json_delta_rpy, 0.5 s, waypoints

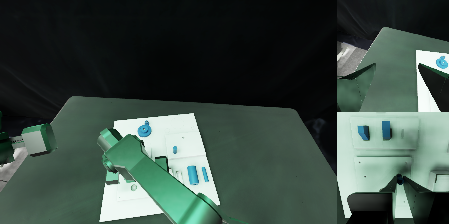R 287 96 38, 13 2 -99, 22 -98 1, 9. L 294 355 240, 69 25 -68, 34 -94 0, 78. Camera 151 -14 558, 63 6 -78, 9 -100 -1

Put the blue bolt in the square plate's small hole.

{"right": {"position": {"x": 0.2, "y": -1.0, "z": -7.4}, "rotation": {"roll": 0.4, "pitch": 0.6, "yaw": 0.1}, "grip": 0.00}, "left": {"position": {"x": 0.1, "y": 0.0, "z": 0.2}, "rotation": {"roll": 0.1, "pitch": 0.0, "yaw": 0.0}, "grip": 0.93}}
